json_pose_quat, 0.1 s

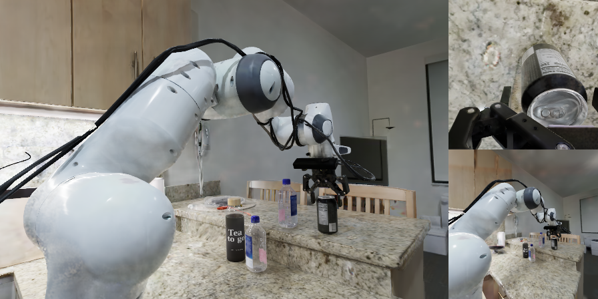R 772 41 97, 15 1 -99, -4 100 0, 87. Camera -112 -338 274, 72 70 3, 70 -72 -3
{"arm": {"position": [0.772, 0.041, 0.097], "rotation": [0.074, -0.020, 0.997, 0.004], "gripper": 0.087}}

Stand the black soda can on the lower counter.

{"arm": {"position": [0.773, 0.041, 0.096], "rotation": [0.073, -0.020, 0.997, 0.004], "gripper": 0.084}}
